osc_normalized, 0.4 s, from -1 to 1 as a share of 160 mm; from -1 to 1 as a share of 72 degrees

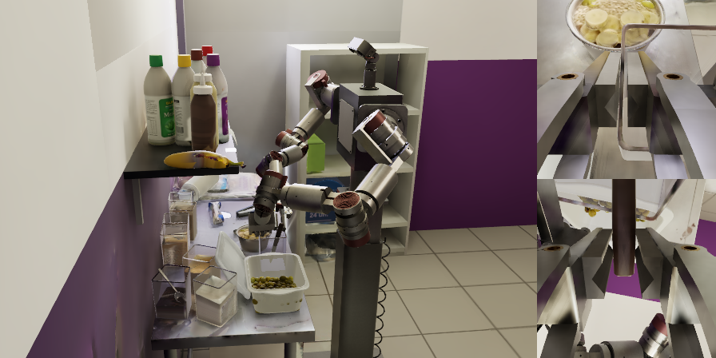R 315 263 162, 6 90 -42, -98 -3 -20, 16. L 383 240 127, -3 -77 -63, -100 0 4, 5. Camera 515 1775 891, -10 -93 -34, -99 11 0

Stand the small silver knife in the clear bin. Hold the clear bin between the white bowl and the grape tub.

[0.002, -0.001, 0.000, 0.000, 0.000, 0.000, 0.29, 0.000, 0.000, 0.000, 0.000, 0.000, 0.000, 1.00]
